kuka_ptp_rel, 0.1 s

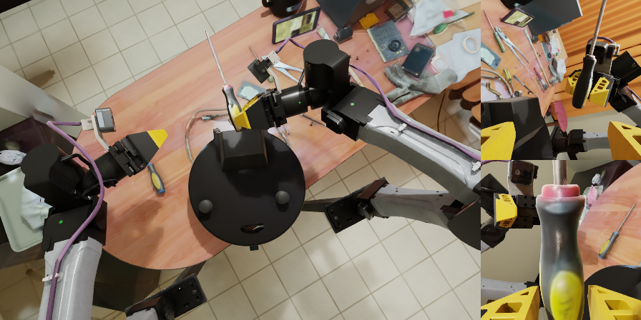R joints 16 80 55 1 -59 38, 312 -71 270, 22 95 -21, 46 -29 -84, 30. L joints -11 85 59 4 65 -48, 344 94 282, 23 -96 -16, -32 -23 92, 64. Camera 148 10 775, 16 -8 -98, -44 -90 0

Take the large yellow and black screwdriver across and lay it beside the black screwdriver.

R: PTP_REL {A1 1.19, A2 1.92, A3 0.01, A4 4.93, A5 -0.54, A6 2.99}
R: GRIP(0.0)
L: PTP_REL {A1 -0.80, A2 1.40, A3 0.05, A4 4.37, A5 0.86, A6 -1.98}
L: GRIP(64.6)
